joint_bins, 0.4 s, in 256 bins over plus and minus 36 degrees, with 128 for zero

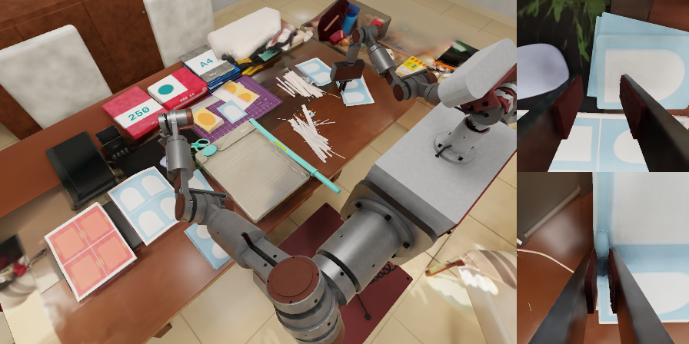R joints 147 -64 -85 -41 10 102 9, 579 -609 25, -2 -1 -100, -54 -84 1, 8. L joints -145 -90 135 -43 -35 88 57, 674 310 61, 0 -1 -100, -100 -7 0, 32. Camera 5 505 1043, 40 -36 -84, -67 -74 1

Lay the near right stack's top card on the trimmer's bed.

143 134 128 109 124 162 112 0 128 128 128 128 128 128 128 100
